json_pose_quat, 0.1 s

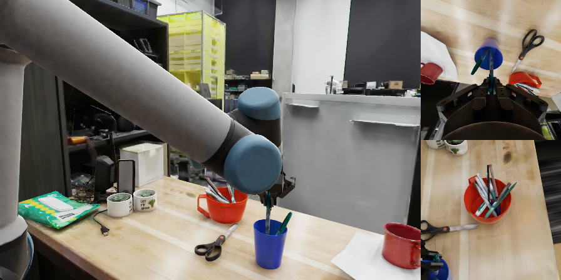R 578 -180 157, 52 9 -85, -23 97 -4, 11. Camera -40 -407 426, 82 54 -19, 55 -84 2
{"arm": {"position": [0.578, -0.180, 0.157], "rotation": [0.272, -0.115, 0.955, 0.012], "gripper": 0.011}}

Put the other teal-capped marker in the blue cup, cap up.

{"arm": {"position": [0.571, -0.182, 0.127], "rotation": [0.271, -0.115, 0.955, 0.014], "gripper": 0.003}}
